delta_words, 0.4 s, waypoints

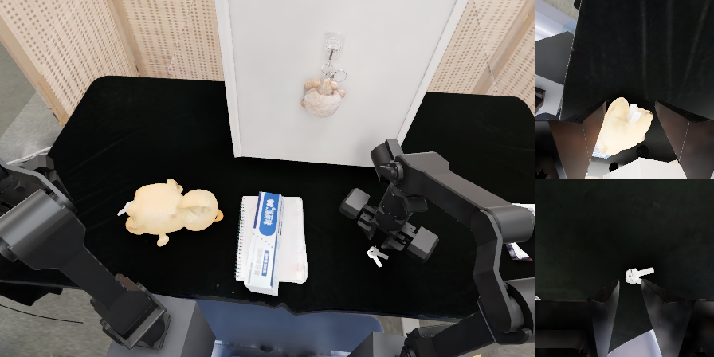R 234 670 334, 0 100 1, 77 0 -63, 26. L -404 598 360, 31 94 14, -41 0 91, 58. Camera 719, 0 80 60, 100 0 0

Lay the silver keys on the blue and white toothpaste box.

R down 27 cw 1 close 15 L right 1 away 1 tipaway 0 close 1
